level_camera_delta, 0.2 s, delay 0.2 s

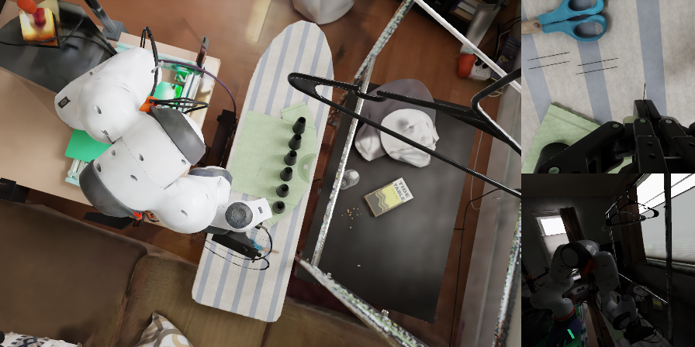R -55 1235 32, 0 100 0, -90 0 43, 1. Camera 1425, 0 99 16, 100 0 0

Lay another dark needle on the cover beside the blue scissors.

R481497436500482501499
